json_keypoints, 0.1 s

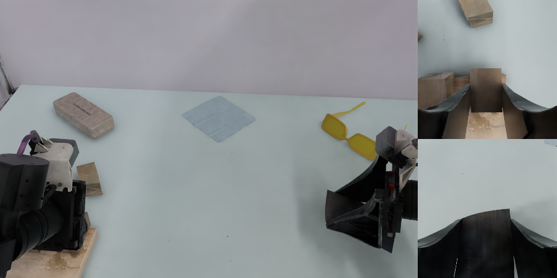R 337 -190 96, 33 90 -27, 94 -34 -1, 61. L 308 248 57, 78 -2 -63, -4 -100 -1, 38. Camera -34 7 565, 75 3 -67, 5 -100 1
{"right": {"points": [297.8, -298.1, 128.8, 299.4, -175.7, 96.5, 375.1, -203.3, 95.9]}, "left": {"points": [214.5, 250.4, 132.6, 307.1, 219.0, 57.1, 309.2, 277.1, 57.9]}}

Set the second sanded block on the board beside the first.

{"right": {"points": [297.8, -298.0, 128.9, 307.5, -178.5, 96.7, 366.7, -200.1, 96.3]}, "left": {"points": [215.5, 250.9, 133.7, 308.3, 238.2, 58.0, 309.2, 258.2, 58.4]}}
